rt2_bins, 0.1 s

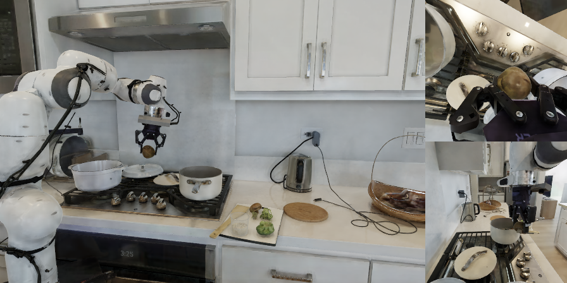R 459 340 241, -14 10 -98, -91 38 17, 59. Camera 53 -810 489, 55 82 -16, 83 -55 0

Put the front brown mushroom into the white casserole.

0 116 148 127 132 128 128 84
